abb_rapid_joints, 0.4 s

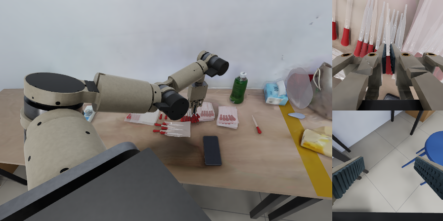R joints 118 -89 68 83 -10 -59 -153, 553 -425 -36, 67 0 -74, -2 -100 -1, 76. L joints -155 -98 88 -39 9 102 -71, 554 474 32, -16 6 -99, 90 -40 -17, 6. Base. Head 52 52. Camera 147 45 684, 34 60 -72, 78 -61 -15
T_ROB_R: MoveAbsJ [117.7,-88.9,68.1,83.0,-10.3,-58.7,-153.1], vmax, fine, tool0;
T_ROB_R: g_MoveTo 75.6;
T_ROB_L: MoveAbsJ [-155.2,-98.0,87.9,-39.1,9.3,102.4,-70.8], vmax, fine, tool0;
T_ROB_L: g_MoveTo 5.8;
Set_base [0.0,0.0,0.0];
Set_head [51.9,51.9];

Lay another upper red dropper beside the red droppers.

T_ROB_L: MoveAbsJ [-155.5,-98.1,87.6,-40.6,9.7,104.4,-70.3], vmax, fine, tool0;
T_ROB_L: g_MoveTo 3.9;
